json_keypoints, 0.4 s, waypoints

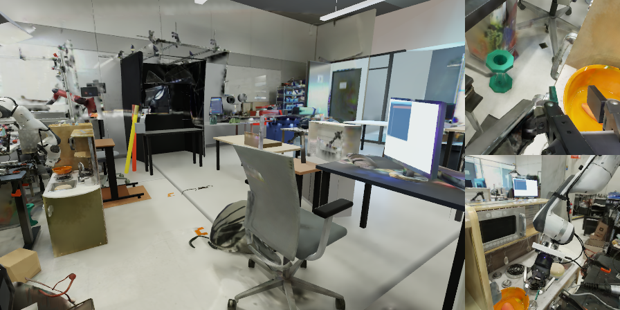R 460 178 114, -26 79 -56, 88 44 20, 36. Camera 920 -2489 691, 47 86 -22, 88 -48 0
{"arm": {"points": [492.0, 83.5, 181.5, 435.7, 165.5, 108.6, 484.9, 190.0, 119.9]}}

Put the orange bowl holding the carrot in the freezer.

{"arm": {"points": [503.1, 105.5, 128.1, 446.2, 187.0, 55.3, 495.1, 212.1, 66.8]}}
